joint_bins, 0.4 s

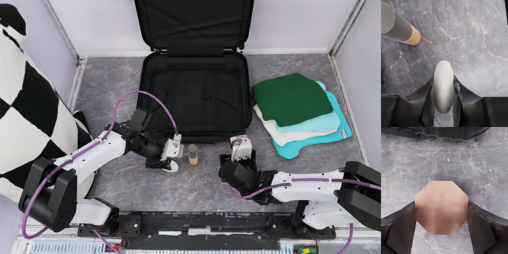R joints 65 75 24 0 43 40, 199 -103 50, 81 15 -57, 17 -98 -1, 63. L joints -26 78 44 -39 43 66, 185 111 89, -11 -71 -70, -99 16 0, 18. Camera -171 5 969, 49 4 -87, 1 -100 -4

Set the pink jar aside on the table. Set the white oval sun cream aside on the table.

167 153 151 109 140 156 65 132 93 102 145 114 86 0
